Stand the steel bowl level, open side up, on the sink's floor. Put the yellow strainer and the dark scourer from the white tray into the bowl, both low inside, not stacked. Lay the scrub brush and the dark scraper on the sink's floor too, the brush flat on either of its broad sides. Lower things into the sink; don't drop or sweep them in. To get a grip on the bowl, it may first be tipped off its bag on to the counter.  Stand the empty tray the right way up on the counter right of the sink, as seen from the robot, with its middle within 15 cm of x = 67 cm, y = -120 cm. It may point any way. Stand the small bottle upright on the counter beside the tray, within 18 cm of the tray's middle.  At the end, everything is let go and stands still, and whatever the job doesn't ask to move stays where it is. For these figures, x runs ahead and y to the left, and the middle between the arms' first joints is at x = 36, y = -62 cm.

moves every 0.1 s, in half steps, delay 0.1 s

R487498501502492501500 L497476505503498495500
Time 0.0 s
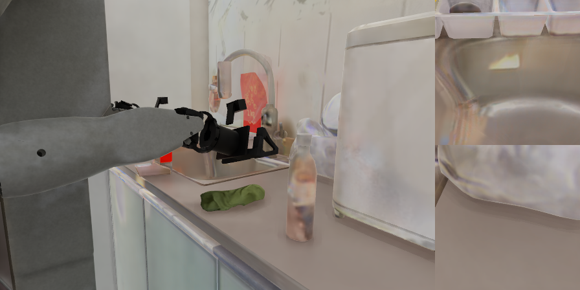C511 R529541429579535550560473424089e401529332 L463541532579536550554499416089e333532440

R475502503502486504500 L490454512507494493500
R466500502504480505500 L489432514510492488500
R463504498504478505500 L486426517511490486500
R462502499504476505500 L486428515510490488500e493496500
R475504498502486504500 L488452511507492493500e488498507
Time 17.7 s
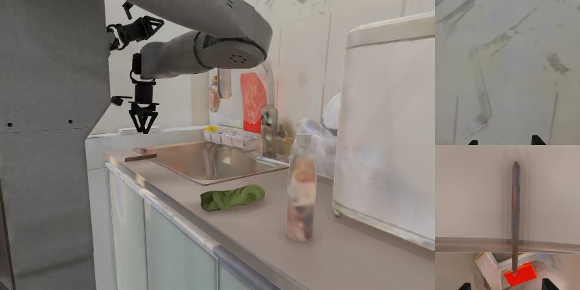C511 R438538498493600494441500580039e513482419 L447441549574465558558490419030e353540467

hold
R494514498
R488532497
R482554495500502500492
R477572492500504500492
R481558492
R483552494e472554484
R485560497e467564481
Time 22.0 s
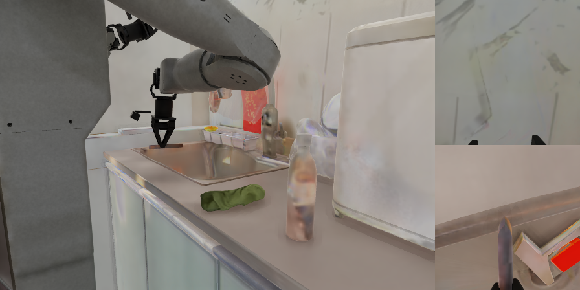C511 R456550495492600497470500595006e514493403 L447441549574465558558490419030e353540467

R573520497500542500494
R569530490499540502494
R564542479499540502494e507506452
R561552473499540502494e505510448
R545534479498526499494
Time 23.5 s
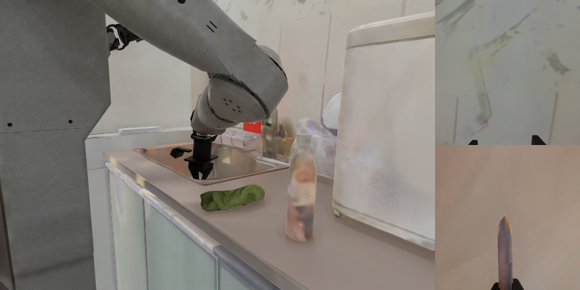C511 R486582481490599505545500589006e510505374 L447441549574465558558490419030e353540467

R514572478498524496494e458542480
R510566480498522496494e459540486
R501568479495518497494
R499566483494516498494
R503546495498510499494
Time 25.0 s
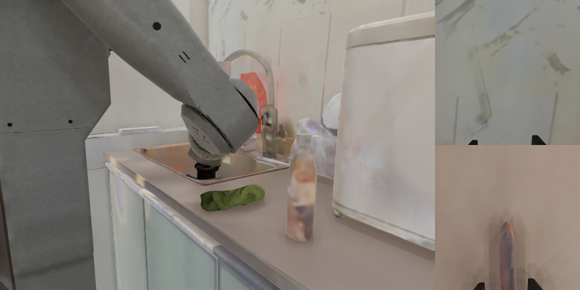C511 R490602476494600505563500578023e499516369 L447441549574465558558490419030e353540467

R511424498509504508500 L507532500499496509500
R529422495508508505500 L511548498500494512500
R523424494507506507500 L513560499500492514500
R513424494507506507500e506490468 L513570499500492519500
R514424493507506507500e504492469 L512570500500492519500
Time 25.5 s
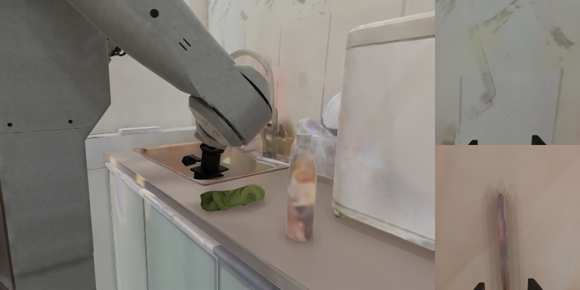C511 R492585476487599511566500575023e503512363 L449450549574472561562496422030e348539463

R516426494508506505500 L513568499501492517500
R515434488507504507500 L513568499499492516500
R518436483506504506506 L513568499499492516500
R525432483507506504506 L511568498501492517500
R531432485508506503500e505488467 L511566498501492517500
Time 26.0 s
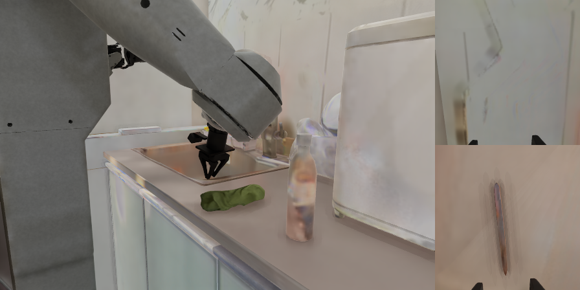C511 R495568474482597518569499572027e505509356 L453466548573483566567506426030e341537459

R538436482507506500507e503488466 L511566498501492517500
R536440478507506500507 L513566499499492516500
R531448470506506502500 L513566499499492516500
R536448471506506502508 L513566499501492517500
R540448471504506501508 L513566499501492517500
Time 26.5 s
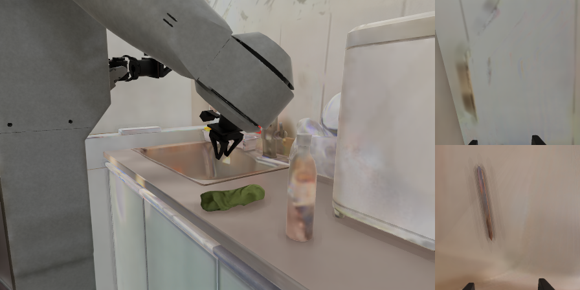C511 R505551469482595526574495567037e507504347 L457483548570493571571516432030e337536456

R545444472506506499505 L513566499498492518500
R545442472506506499509 L514564500497494515500
R547442471507506497508e501482465 L517560499497494515500
R545444472506504499505e499484468 L516558501498494513500
R542446472507504500509 L522554503495496511500
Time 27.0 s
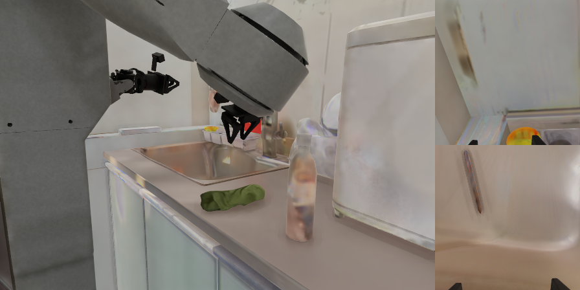C511 R516537464484593532578492562049e509499340 L460498547567502574572524435030e337535455

R538450470506506499509 L524550504492498509500
R538450470506506499505 L528544504491498506500
R543448471506506499508 L532540506490500505500
R549444472506506499507 L535540508488500504500
R546448473506504499505 L535534508489500502500
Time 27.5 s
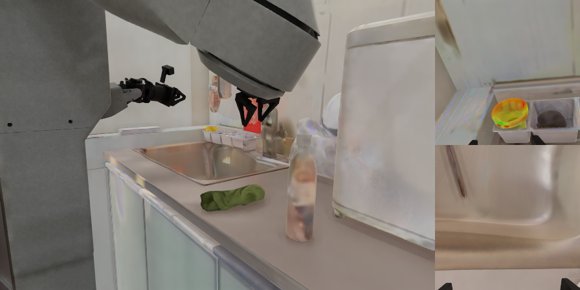C511 R527523457486591538581489557063e510493333 L466511549565514575571525434030e342537455

R548452474504504501505 L539532506487502501500
R555452474503504499505 L542532506486504500500
R559454476501506498500 L541528507486504500500
R562458478 L539526506486504500500
R565460480500504500500 L538526508486504500500
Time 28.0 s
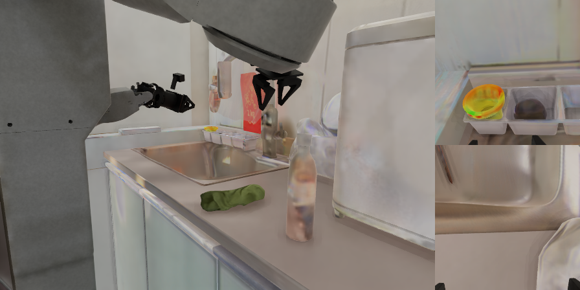C511 R537513452487591540583488554067e512488330 L475518550566522571569518430030e350539457

R567462481 L536526507487502501500
R570462481500504500500 L536524507487502501500
R570462481498504499500 L533522507488504500500
R571464482 L532522506490504501500
R572464485498504499500 L529522507489504502500
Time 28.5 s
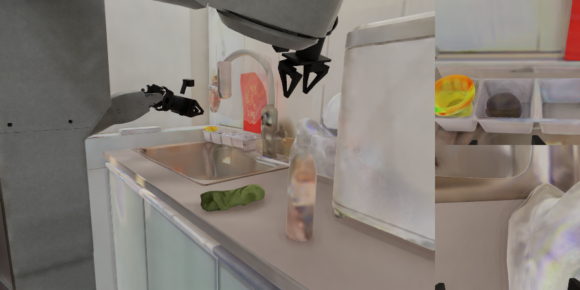C511 R553505448487591540585490552067e516482331 L483525551569530566566511426030e359541459

R573464483 L530522505489504502500
R570466484498504499500e523460508 L527518506492504502500
R569466485498504499500e524456506 L526518505492502502500
R570462484498504499500 L526518505490502501500
R569462483 L524514504490502501500e517502521
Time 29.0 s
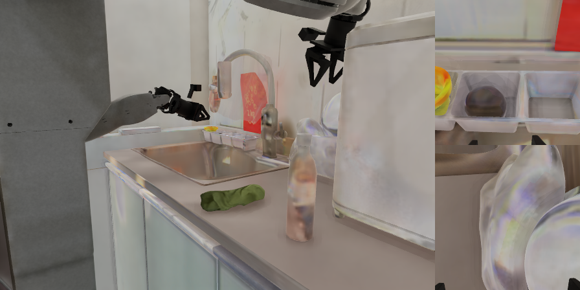C511 R568499444487592538586492550067e521475334 L489530552570537561564507423030e364541461

R566462486499504497500 L521512504493502500500e511500524
R558470488497504501500e519462515 L516510508496502502500
R553472492e520460513 L515512507
R534476496 L512506503497500501500
R533474493 L511506502
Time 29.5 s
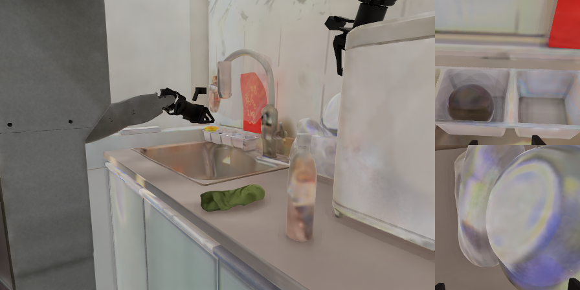C511 R582493440488593536588493547067e525468337 L493534554570541558563503422030e368541464

R528480494 L509504501496500499500
R526486493500502500500e511472502 L508506503
R519488500e509470501 L509504501e500500514
R520482499 L507504500e496500517
R522480495 L504502501499502502500
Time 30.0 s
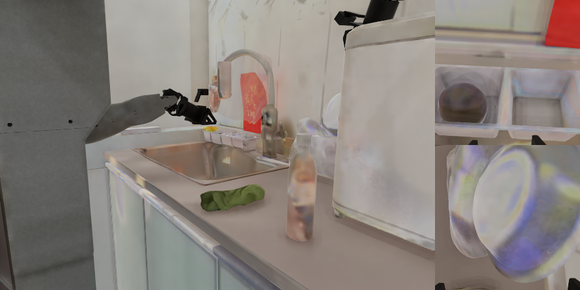C511 R587491439487592536588494547067e527464338 L495535553570543557563500422030e369541465

R518488495 L502500504
R517490496498500499500e507476500 L505500503
R514492497e507472500 L505502503
R510484499 L503502502
R508484498
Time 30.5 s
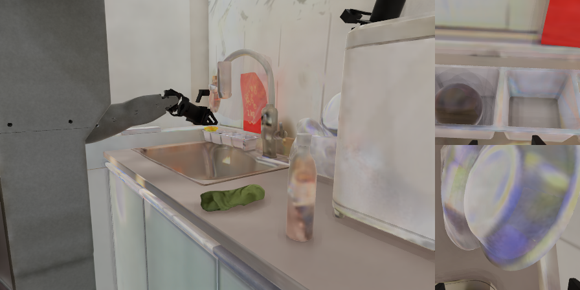C511 R590489439487593535588494547067e528460339 L496536554571543556562500422030e369541467

R505496496
R504498498
hold
hold
hold
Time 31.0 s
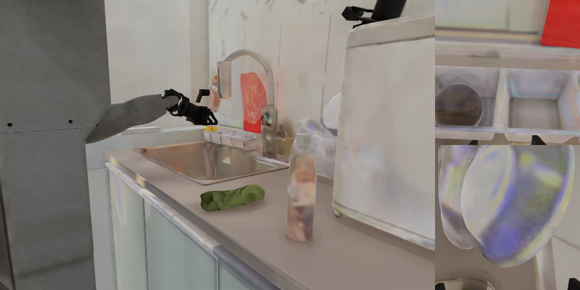C511 R591488438488593535588494547067e528460339 L496536554571543556562500422030e370541468

R505516503 L506506509496502502500
R508534505 L515514514495504504500
R513558509 L524520525496506507500
R514574511 L530522531495506508500
R507566514 L523518527496504507500
R499556516e502508511 L526516526496506507500
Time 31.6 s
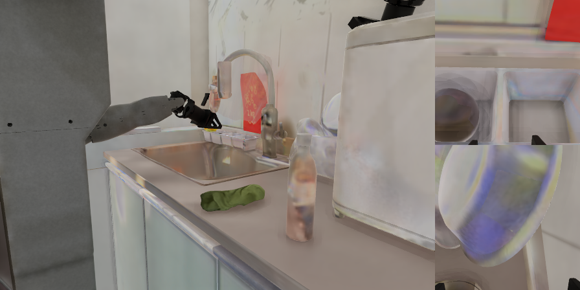C511 R596498439489592536589492546067e528462341 L502541559570549551559500419030e374541475

R497544515500500500500e502504508 L529524528495508508500e519492555
R500532514 L531526530496504507500
R500526514 L528518530499502504500
R481518507 L526516519
R466508502 L525516514
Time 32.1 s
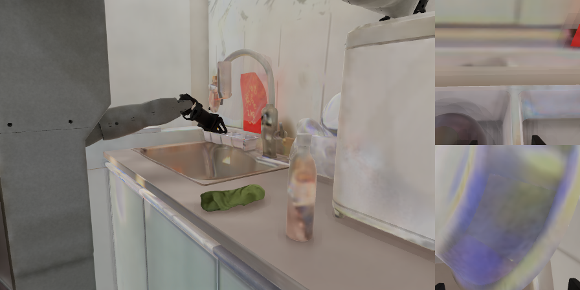C511 R595506441490593537589492545067e528464342 L507546565569554548557500418030e379539483

R457500493 L525514514e514494523
R461494487 L522516514e511494524
R461494487499502502489 L513512509499500502470
R457496493499502502489 L501508506499500502470
R451502502499500502485 L500502500500500500484
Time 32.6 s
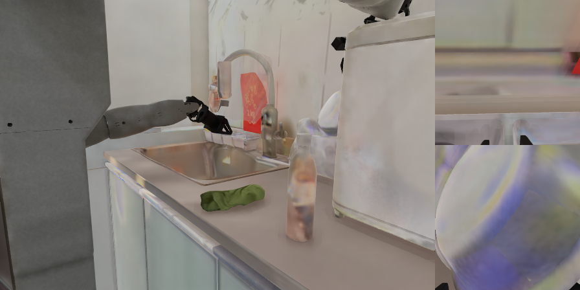C511 R586505441489593536588492546059e526465336 L513548568570553547556500417010e382538487

R448504507499500502492
R453508506499500502492
R456508505 Le490498512
R462510504 L493490496502500497498e481500511
R465510503 L488478492503500495498
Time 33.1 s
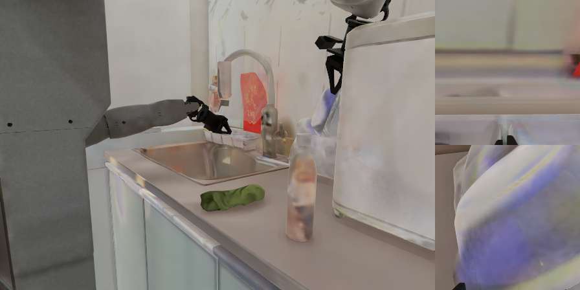C511 R575505443489592537589492546045e524465332 L512548568570553547556500417003e381538487

R468512501 L478478486505498492498
R471512500 L477474480508496488498
R476514501 L464480472509492487498
R479516503 L453488462509488487498
R484512502 L470498466505492492498
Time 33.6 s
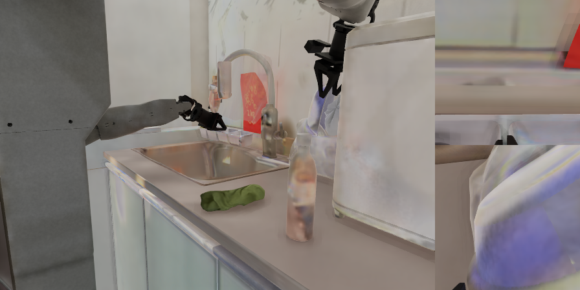C511 R570507443489592537588492546045e522466330 L506543564572545553559501419003e374539484

R487512501501500498500 L473500468504494493498e465504470
R487510501 L473494475505492492498e465502473
R484514499501500498500 L471484479507492490498
R488510500 L481492485504496493498
R482510498503500495507 L491498492
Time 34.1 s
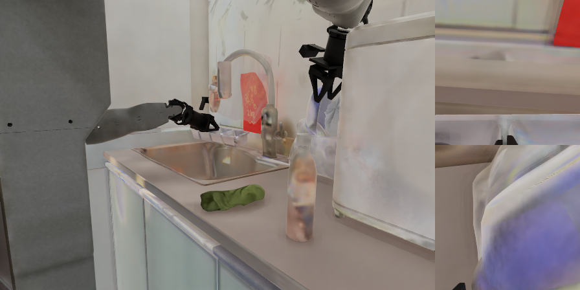C511 R567510444490592538588491546045e521467328 L499542557571538558563500423003e366541476

R481508500505500492507 L498498496
R476510496504500493505 L501494498
R479510496503500492510 L503492499
R481506497503500492509 L503492499
R481504497504500493506 L502494501
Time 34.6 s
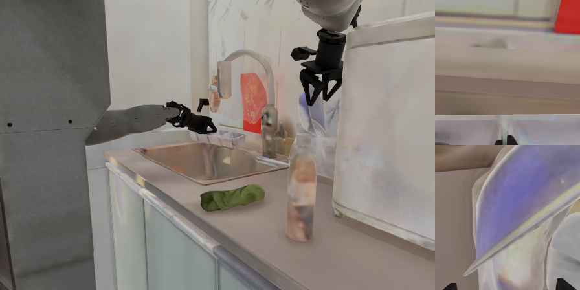C511 R564511444497591542587482546056e519467324 L498544556571538559563500423003e364541474

R483506496504500493500 L502496501
R484508495
R491506496
R496502499
hold
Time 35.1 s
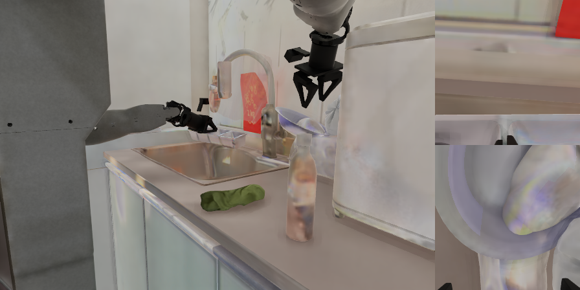C511 R561512444500590544586478546059e517467320 L498543557571538559564500423003e363541473

hold
R487504506503504495500 L484500485
R478510512505506492500 L468500472
R466516512504504491500 L450500456
R467518510504504491500 L439514446
R469516511503504492500 L438514445
R470518509503506492500 L441510447
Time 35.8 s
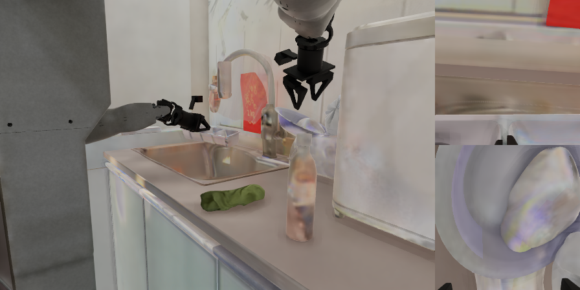C511 R556513447510587548586468540059e515469318 L488541548572537560564500423003e354540467

R472516510505506492500 L439508446
R467518510504504493500 L441508447
R470518509503504492500 L441506447
R471514512504504491500 L441510445
R470514514505504492500 L441510445
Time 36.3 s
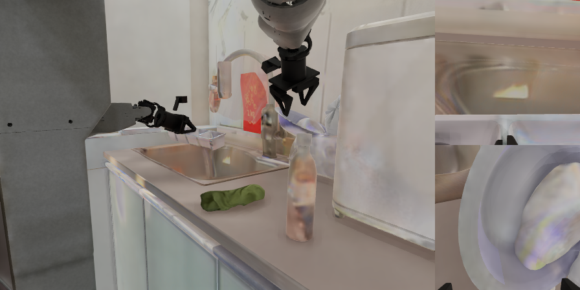C511 R551516450519584551585460534059e513471317 L476540537572536560564500423003e340537458

R472518513504504493500 L441510445497502505498
R471520515503506492500 L441508445496502507498
R473520516503504492500 L443506444496502507498e441468455
R479524522502500497487 L445510441496504507498
R492528519501500498487 L444512440495504508498
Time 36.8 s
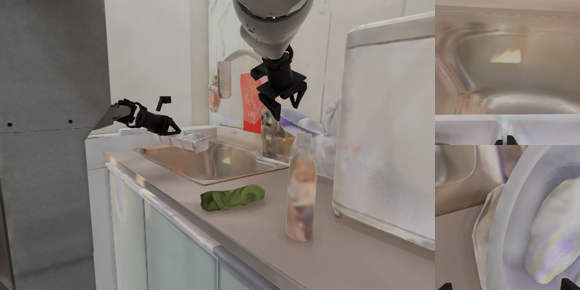C511 R546519452528580553583452529057e512475317 L463541525571539558563500423003e326530449

R504526519501502498493 L447510439493504507498
R505528518500502500490 L448508440493506507498
R505532518499500502490 L447508439493506510498
R507530519499500502494 L447508439493506510498
R504518512500500500465 L448516445493506510498
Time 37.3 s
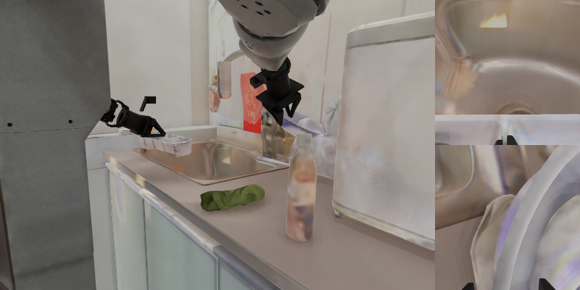C511 R548525457529580553583451528035e512479321 L451541509571546553560499420003e312520440

R500506507500498500464 L450522448493504510498
R499502502500498500478 L458528458495502508498
R499502502500500500492 L466530468495502508498
R496502502499500502492 L470534476495502508498e470476506
R496502502499500502492 L472534477496502507498e471478512
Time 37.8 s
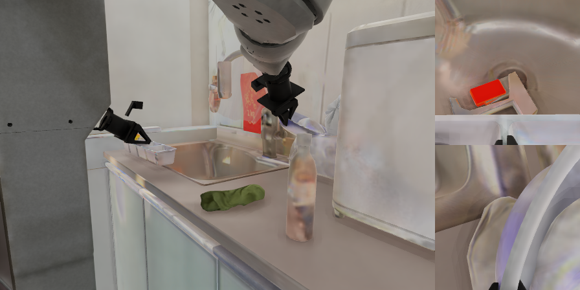C511 R548526458530579553582451528008e512480322 L442547500569553550559499419003e303512436

R503496499505500510492 L482524484
R505492496509498520492 L489516491
R507492493509500527492e502486489 L493510493
R513492492507502526492 L495510492e490498522
R518490488507502526492 L495510492e490498527
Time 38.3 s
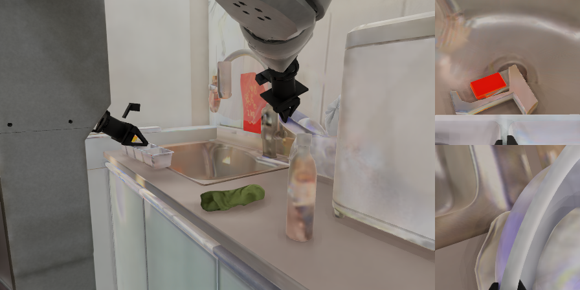C511 R548524459518579559588460526008e512480322 L440548499569553550559499419003e300510438

R517488489509500527492 L498508496
R517490489509500527492 L498508499
R514490490509502530492 L499508497
R505490492508502524492 L499506497e494502527
R494494494507502519492 L498506499e491502532
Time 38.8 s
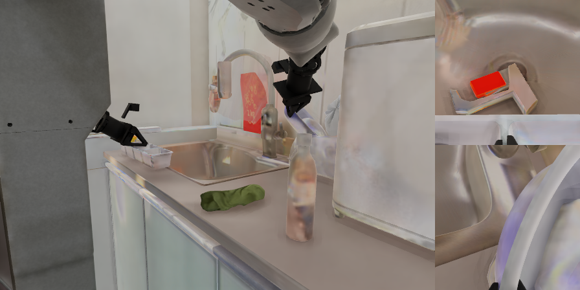C511 R551520457500576565595480524008e512478321 L440548499569553550559499419003e298509441

R479496499502500511492 L499506497
R466500504500500507492 L498504499
R454490508499500502492 L498504499
R449478510498500499492 L498504499e493500529
R449474510497494493492 L498504499e493500533
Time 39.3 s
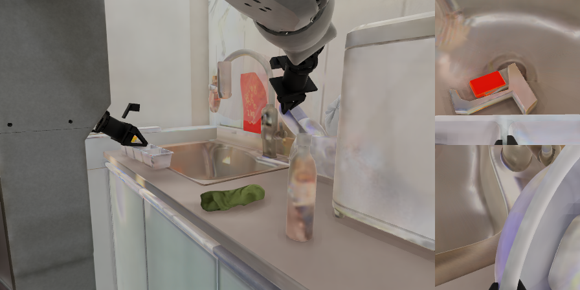C511 R545518458495575566596486523008e512478320 L440548499569553549558499419003e298510445

R455472511496492488492 L499504497
R466482512495486482492 L498504499
R475486513496480481492 L497504501
R479492515498476482492 L497504501e494500527
R479494515498476482492 Le494500534
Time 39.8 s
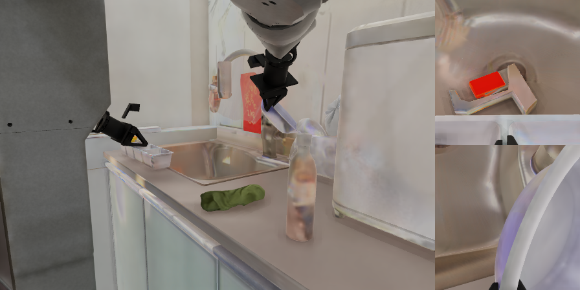C511 R535516459496579562591478535008e513477320 L440548499569553549558499419003e297510448

R476496515498474482492 L499504497
R475494517498474482492
R474494519499474480492
R474494519497474479492 Le496500528
R472496518497472479492 Le494500534
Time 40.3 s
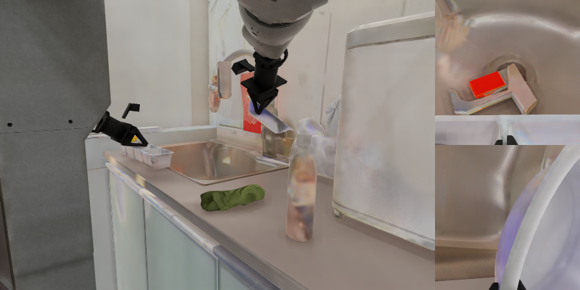C511 R529519461495582556577467555008e515476323 L440548499569553549558499419003e296510452

R471494519497470479492
R471494519497470479492
R473494520497472479492 L497504501
R470496521497470479492 L497504501e499500528
R470496521497470479492 L498504499e497500534
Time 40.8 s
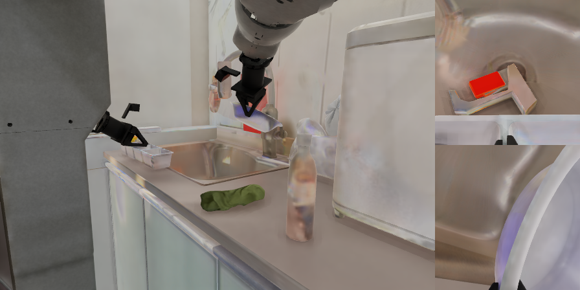C511 R522521464496586551554459574008e518475328 L440548499569553549558499419003e295509457

R468496520495470478492 L499504497
R468496520495470478492
R470496521499470480492 L497504501
R475494520499476483492 L497504501e498498529
R481496514497482486492 L498504499e497498534
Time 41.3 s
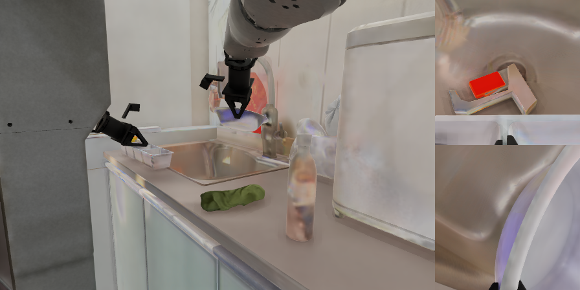C511 R514522467499589546526456586008e521475333 L440548499569553549558499419003e295509461

R490492512500490493492 L499504497
R491492511502490494492 L498504499
R491496511501488491492 L496504499
R486496510499486490492 L496504499
R482496512499486490492 L497504498e500498519
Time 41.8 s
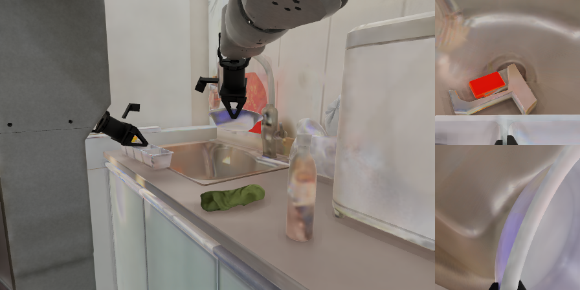C511 R512523468501590544513457589008e522474336 L440548499569553549558499419003e295509464

R486496510498488492492 L497504498e499498521
R493494507501494496492 L498504499
R497490508e498508503 L498504499
R501492506 L498504499
R499494504 L498504499
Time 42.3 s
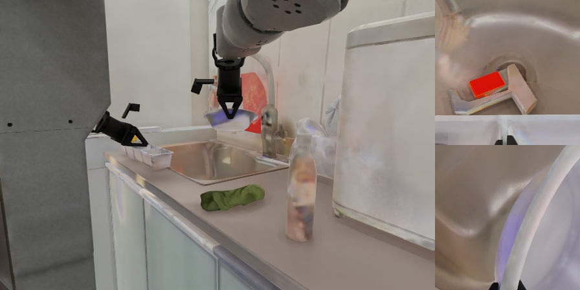C511 R510522469503590543506457590008e523475338 L440548499569552549558499419003e294509466

R496500502 L498504499
R498498503 L498504499
R498498503 L497504501
R499496504 L498504499
R501496503 L498504499
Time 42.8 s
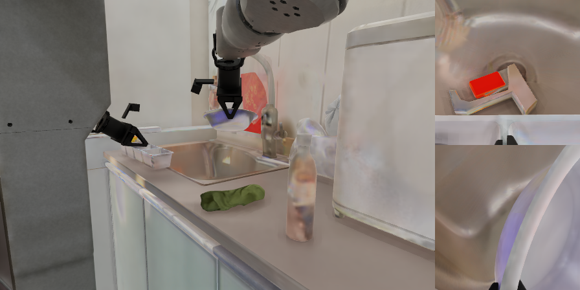C511 R510523469502590543506457590008e522475338 L440548499569553549558499419003e294509466

L498504499
L498504499
L498504499
L498504499
R498522503 L498504499499498502528
R495542508 L498504499499498502528
R490566512502502501492 L497504501499498502522
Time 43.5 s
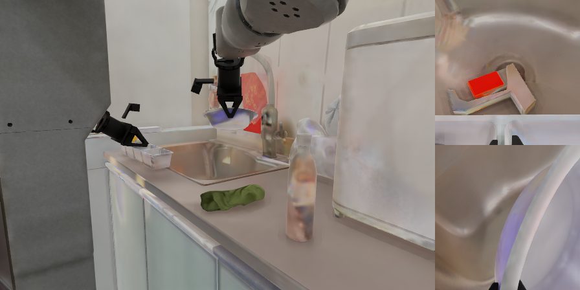C511 R510523471503590544505456589008e522476339 L441548498570553549558499418017e295509466

R488578511 L494504506501498503505
R489580510500504500492 L493504503
R490576512 L500484507504498498500
R491578513502504501492 L507464512506496494500
R493572515e480544513 L513450513508496491500
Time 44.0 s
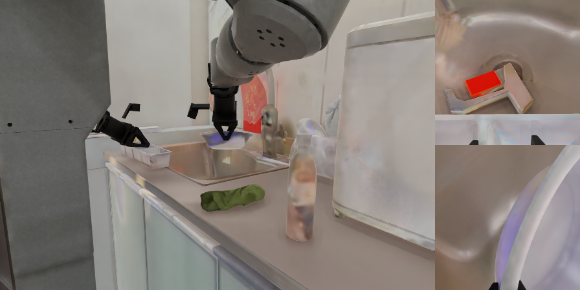C511 R506541474503589546505454589008e519484341 L440548498569553549558499419029e295509467

R492574512500504500492e478544512 L521434523509496487500
R489578514502504501492 L524424532510494485500
R487578513 L523424539510494485500
R489576510499504502492 L525424542510494485500
R491576511500504500492 L524424547511492486500
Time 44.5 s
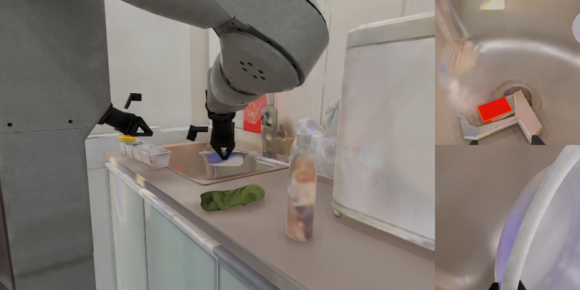C511 R505557478504588548507452587008e515493345 L443538504571546554560500420029e296511468

R490576512502504501492 L525422550511492486500
R491574513 L525418550510492485500e531528489
R492572512500504500492 L522420550510492485500e534530484
R492572512e472540518 L524420547508492484500
R493564510e473536516 L523420546510494485500
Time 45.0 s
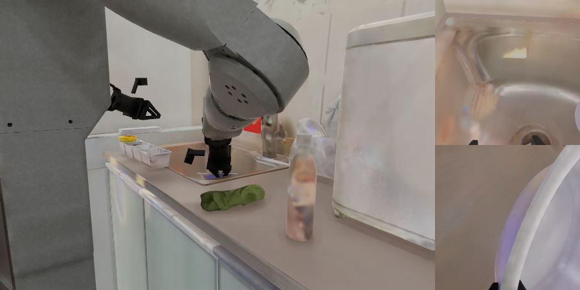C511 R503574481505587549509451587008e511500349 L447524516570537561566501425029e303516467

R493560507500502500492 L522416547511494483500
R494556506 L520418546511494483500e540530497
R498544506 L516416541511494483500e538528493
R501534506 L511412538510494480500
R502528504 L507412533510496480500
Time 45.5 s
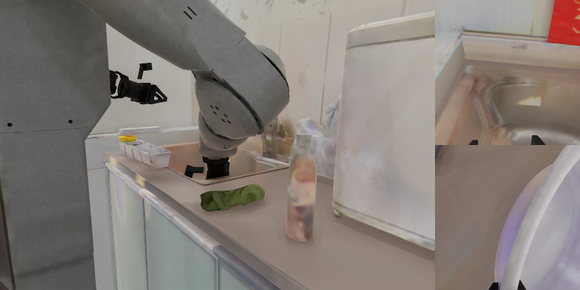C511 R502587483506587549510451586008e506507353 L451509527570526567569500428029e311522468

R499524502 L501410532510498480500
R499520502 L498408525511500479500
R498518499 L496408524511500479500
R498512499499500502540 L493408522511500479500e515508507
R499506497500500500540 L491406521512500477500e516510505
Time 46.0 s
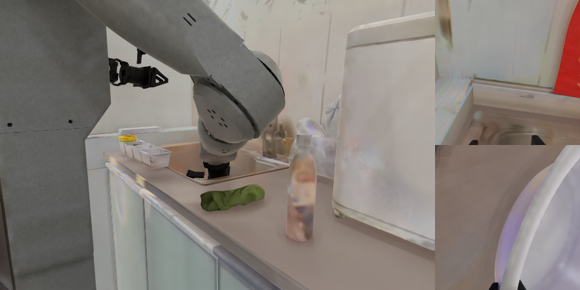C511 R503591484506587549510450586011e505508354 L451493535571513569570497429029e314525472

R501504498500500500535 L488404518511500476500
R502504497498502499514 L489406517511500476500
R502506497 L489404517511500476500
R501506496 L487406516511500476500
R498474484 L484390521515500474500
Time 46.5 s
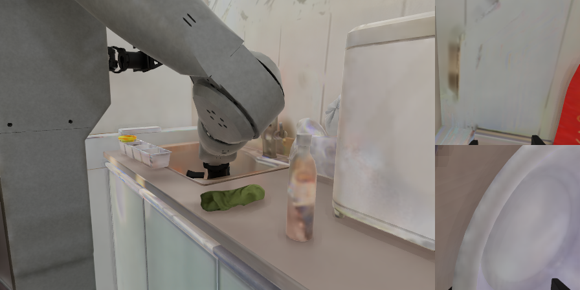C511 R502591484506586550510450586049e505508354 L449475541572497569569491428029e318527475

R499442473 L482376524515500469500
R491424480493496503500 L481366526516500468500e556524531
R504432483488496504500 L482366524517500466500
R501440498485494505505 L487412513512500477500
R491446506482492505505 L493456500508500488500
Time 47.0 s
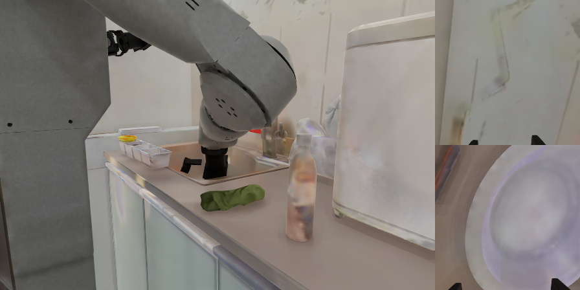C511 R500579480503590544510456589049e509504352 L446450549569474568566484427029e327530481

R485454512481490507505 L495482492
R482454517483490508500e514494540 L495484490
R480454516481490507500e513494542 L495484490
R480454516481490507500 L495484490
R477452516481488507506 L496490495
